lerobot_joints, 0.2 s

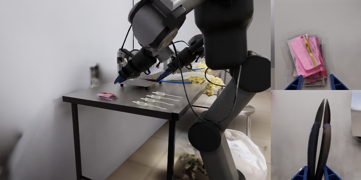R joints -18 -59 69 -135 20 53 -1, 303 -88 71, 68 38 -63, 27 -93 -27, 18. L joints -33 55 -66 -125 -9 69 9, 413 146 87, 78 -11 -62, -14 -99 0, 30. Camera -117 952 265, 47 -86 -22, -88 -48 0
{"right_j1.pos": -18.3, "right_j2.pos": -59.2, "right_j3.pos": 69.0, "right_j4.pos": -134.7, "right_j5.pos": 20.2, "right_j6.pos": 53.1, "right_j7.pos": -1.2, "right_grip.pos": 17, "left_j1.pos": -33.2, "left_j2.pos": 55.0, "left_j3.pos": -66.5, "left_j4.pos": -125.2, "left_j5.pos": -9.2, "left_j6.pos": 69.3, "left_j7.pos": 9.0, "left_grip.pos": 29}

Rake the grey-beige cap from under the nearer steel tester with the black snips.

{"right_j1.pos": -9.5, "right_j2.pos": -66.1, "right_j3.pos": 67.5, "right_j4.pos": -137.8, "right_j5.pos": 28.7, "right_j6.pos": 45.8, "right_j7.pos": 3.7, "right_grip.pos": 0, "left_j1.pos": -33.2, "left_j2.pos": 55.0, "left_j3.pos": -66.5, "left_j4.pos": -125.2, "left_j5.pos": -9.2, "left_j6.pos": 69.3, "left_j7.pos": 9.0, "left_grip.pos": 31}
